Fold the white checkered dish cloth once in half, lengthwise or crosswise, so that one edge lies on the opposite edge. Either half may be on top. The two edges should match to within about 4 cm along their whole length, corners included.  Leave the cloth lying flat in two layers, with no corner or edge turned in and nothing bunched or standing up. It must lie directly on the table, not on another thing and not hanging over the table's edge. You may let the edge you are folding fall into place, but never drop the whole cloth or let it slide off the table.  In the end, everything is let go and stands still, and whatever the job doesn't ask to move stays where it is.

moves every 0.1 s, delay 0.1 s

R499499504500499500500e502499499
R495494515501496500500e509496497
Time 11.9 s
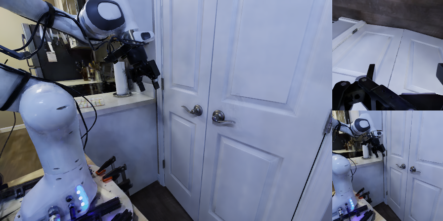C520 R484533397532595499431524569088e379466312

R489488533502491501500e519491494
R480480555504484501500e532485493
R469472576505479502500e545479494
R456466592506474504500e556474499
R441463602506471505500e564470507
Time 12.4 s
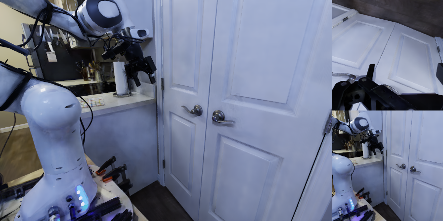C520 R476527414531595509420522555088e387463310

R426461608506468506500e568468517
R411461610506466507500e569468527
R434472579504476506500e551475526
R424473575503475507500e547477534
R409472573503474507500e543479541
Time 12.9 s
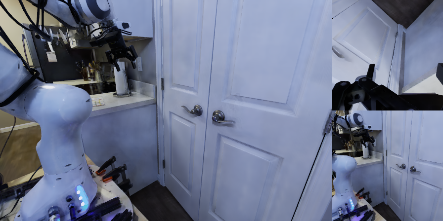C520 R447515447520595525404514523088e407454314

R383468576504469508500e543479548
R409475557503476506500e531484540
R403476550502476506500e525486544
R398477543502477507500e518488546
R383475538502474507500e515489549
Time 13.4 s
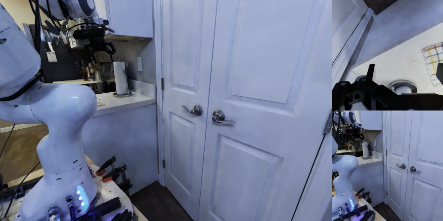C520 R412507465505594532401508494088e418450324

R380477530502474507500e509491549
R392480521501477506500e504493545
R415484515501482505500e500495537
R444488512500488504500e498497528
R471491510500493503500e498498518
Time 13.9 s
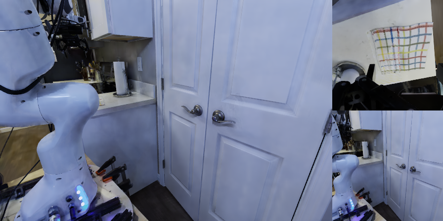C520 R369501472489594533406501465088e421447337

R489493509500496502500
R497494507
R499494505
R498495503
R497495503
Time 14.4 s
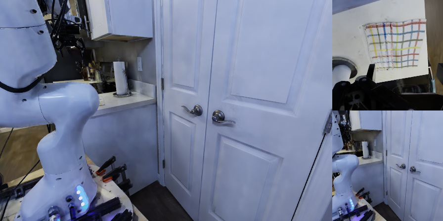C520 R367500473487594533407501463088e421447340

R497496502
R498498502
hold
hold
hold
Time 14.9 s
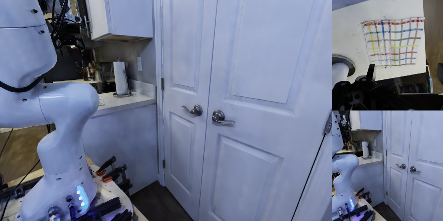C520 R366499474486593533408500462088e421447341

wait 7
R498501501e499500502
R492505508499500499500e495499512
R483512519497499499500e488499528
R471521533496499498500e480501547
R459533546494499497500e471505565
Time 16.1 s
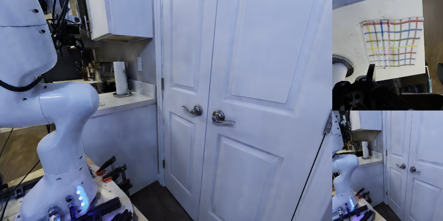C520 R363501476486594531408500460088e418447347

R449546556493499497500e462511580
R441559563492499496500e455520591
R436571565492499496500e450531595
R433581564492499496500e447542596
R433588560492499495500e446552591
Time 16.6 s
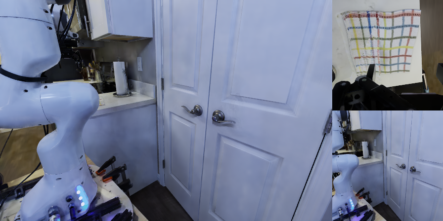C520 R346519491488597522410499456088e407451369

R436591554493500495500e447561584
R441591546494500495500e451565573
R449586537495500496500e456566561
R459576530496501496500e464561549
R469560523497501496500e472552537
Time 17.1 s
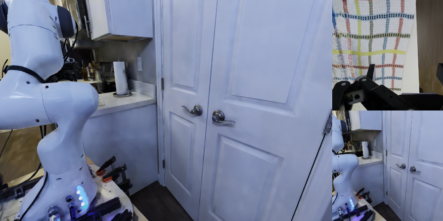C520 R324554505492599511412498453088e390469395

R480538518499502497500e481539525
R490518514500502498500e490524515
R497503511501503498500
R502496509502503498500
R503495507502503498500
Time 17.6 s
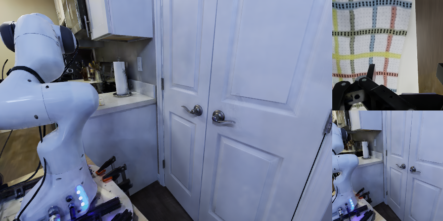C520 R316568508494600507412498452088e384481403

R504497505502503498500
R504499504501502498500
R503501503
R502501502
R501501502
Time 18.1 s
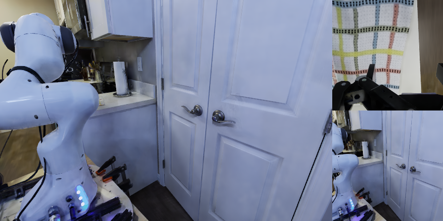C520 R317567510496600509411500454088e383482403

hold
hold
hold
hold
hold
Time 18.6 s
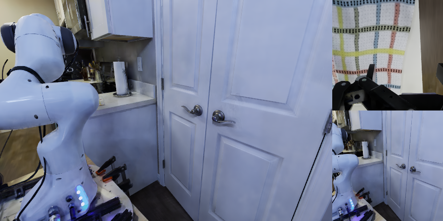C520 R317567510496600509411500454088e383482403

hold
hold
hold
hold
R499512500500500500465
R498524501500500500465
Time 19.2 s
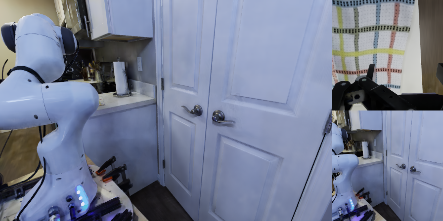C520 R317568510495600509411500454085e383483404

R498530501501500500460
R497532503501500501468
R497527503502500501475
R498522503502500501485
R498514502502500501460
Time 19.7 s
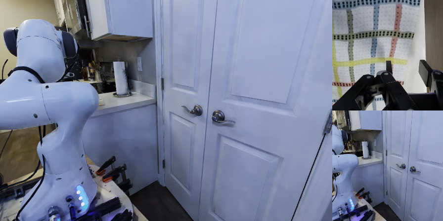C520 R317577510496600507411500454041e382486405

R498508502502500501461
R498504501502500501463
R498502502503500501474
R498502501502500501484
R499502502502500501491
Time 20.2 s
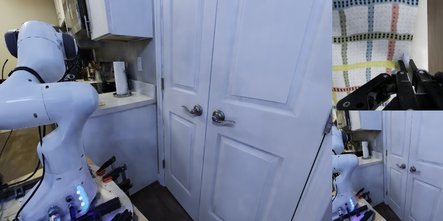C520 R317579510496600507411500454009e382487406

R499503501502500501491
R499503501502500501491
R501490502
R503478502
R509460504
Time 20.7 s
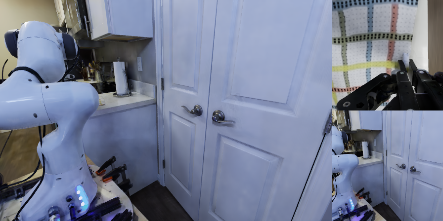C520 R316579511496600508411500454009e382487406

R515444505
R525436508
R533436509
R527454505
R518474501
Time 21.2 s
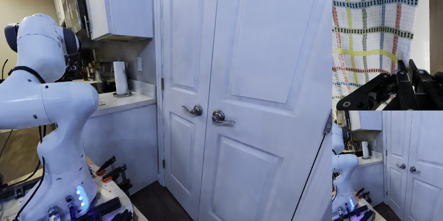C520 R323560516495599511411500455009e385482405

R507489496
R501497493498498499491
R500498493
R500498493
R501498494
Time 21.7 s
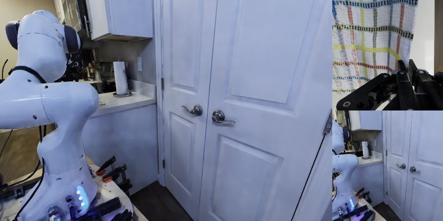C520 R325558516495599510411501454009e387481404

R501497496
R501496498
R501496499
R501496499
R500497499
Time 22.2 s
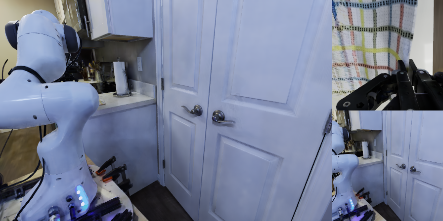C520 R325558515496599510412501453009e387481404

hold
hold
hold
hold
hold
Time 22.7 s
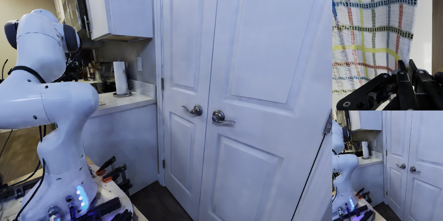C520 R325557515496599509411500454009e387480404

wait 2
R514491507
R528480514
R538476520
R543474524
R543477524
R529486518
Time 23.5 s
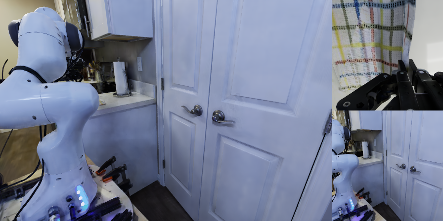C520 R336551520496599510411501454009e390479405

R528493518
R529498519
R535500523
R527501519
R528506522
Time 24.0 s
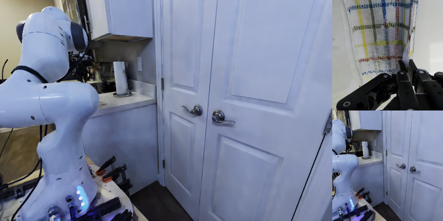C520 R350548526496600509411501454009e395479407

R529512523
R533517527
R525515523
R525520524
R524525524
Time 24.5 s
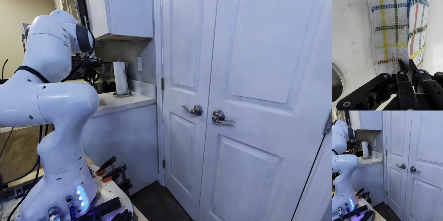C520 R362552531497600508411501454009e399482410

R526530526
R525537527
R521539526502500502491
R516538524503500502491
R511533521503500502491
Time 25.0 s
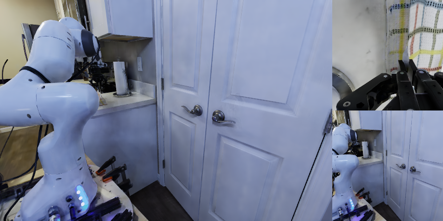C520 R372564535497600506411500454009e401486414

R505522518503500502491
R502518515503500502491
R500515514503500502491
R500515514503500502491
R500516513503501502491
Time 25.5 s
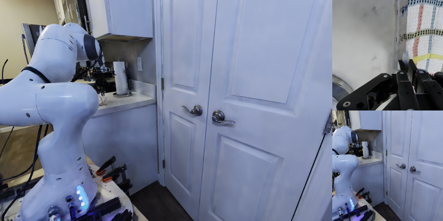C520 R373570537496600506411500453009e402489416

R501516513503501502491
R501515512503501501491
R501515511503500501491
R501514511503500501491
R501511511503500501491
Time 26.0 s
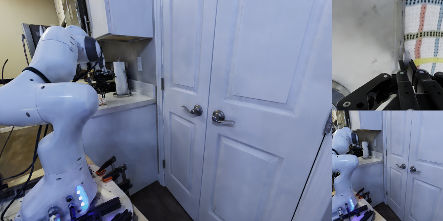C520 R374574537496600506411500454009e402491417

R501509510503500501491
R501506510503500501491
R501505510503500501491
R501505510503500501491
R501505510503501501491
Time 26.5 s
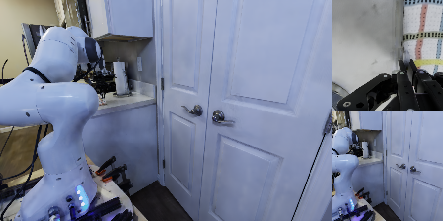C520 R374575538496600507411500454009e402491417

R501505508
R500504505
R499502503
R498500501
R498498501
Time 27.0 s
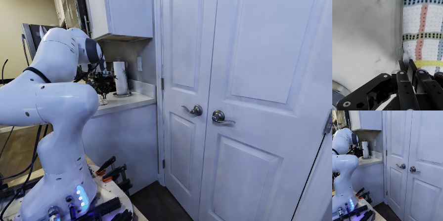C520 R374577540496599509411500454009e402492417

R499498500
hold
hold
hold
hold
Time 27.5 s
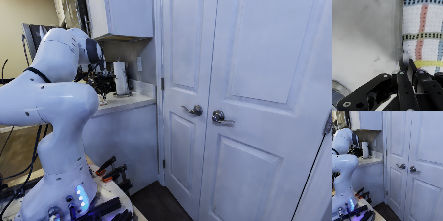C520 R374577540495599509411500454009e402492417

hold
hold
hold
hold
hold
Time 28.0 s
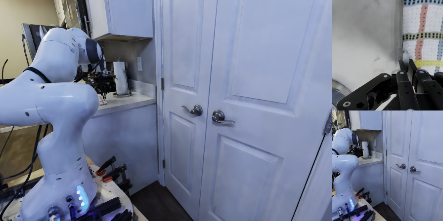C520 R374577540495599509411500454009e402492417

hold
hold
hold
hold
R500499499499499500526
R500499499499499500526
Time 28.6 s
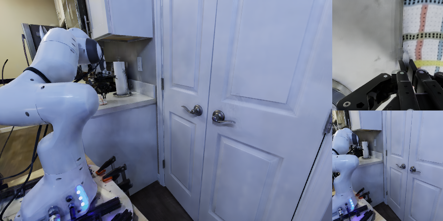C520 R374577540496599510411500454009e402492417

R500499499499499500525
R500499499500499500516
R500482497500499500520
R499466495500500501514
R497452478502500502519
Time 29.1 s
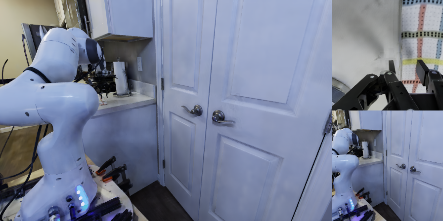C520 R374575540496599509411500454041e402491417

R494444460505500503509
R493444442506500504514
R492447428507500504506
R497465437505501503512
R498469433505501503507
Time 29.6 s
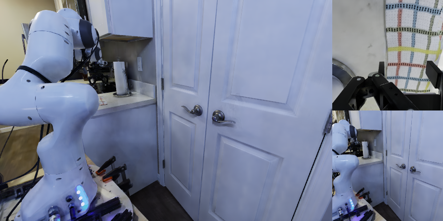C520 R370555532492598516412500453062e404475406

R498470432506501504507
R497465428508502505509
R496459424509502506506
R495455420509502506512
R499468437507502506507
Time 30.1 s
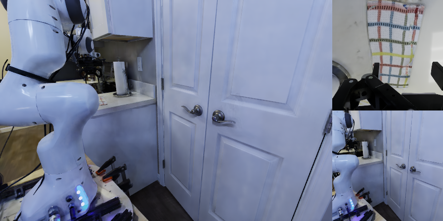C520 R367541513489597523412502452076e407457385

R499469437507502506506
R499472442507502506505
R497472443507502507505
R498480456506502506500
R500489469504502505500
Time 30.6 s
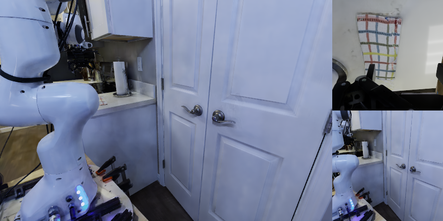C520 R365527493486594531412502452088e412448363

R502498482503503504500
R502503491502503504500
R501505495501502504500
R500504496501502504500
R501502496501501503500
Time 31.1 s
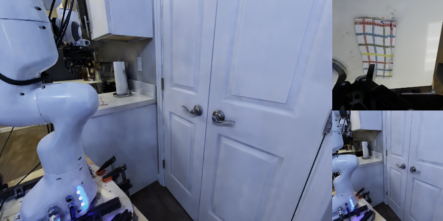C520 R365526489484593532412501453088e414447356

R501499496
R501498497
R500497498
hold
hold
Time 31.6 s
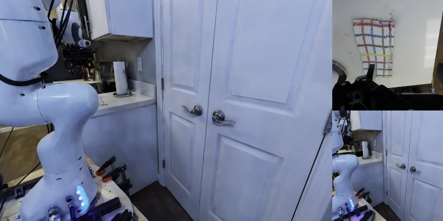C520 R366526488483593533411500454088e415447355

hold
R500502501
R500502501
R500501501
hold
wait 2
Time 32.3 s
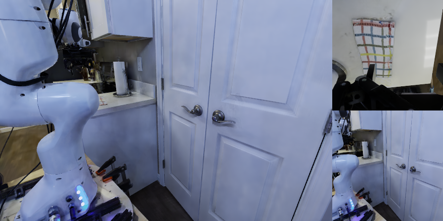C520 R366526488483593533411500454088e415447355

hold
hold
hold
hold
hold
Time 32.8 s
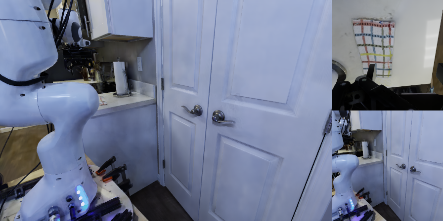C520 R366526488483593533411500454088e415447355

hold
hold
hold
hold
hold
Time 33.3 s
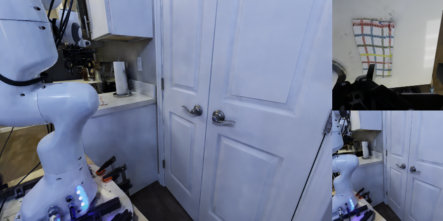C520 R366526488483593533411500454088e415447355

hold
hold
hold
hold
hold
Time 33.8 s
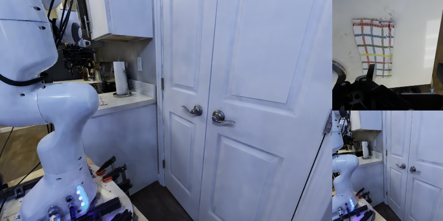C520 R366526488483593533411500454088e415447355

done
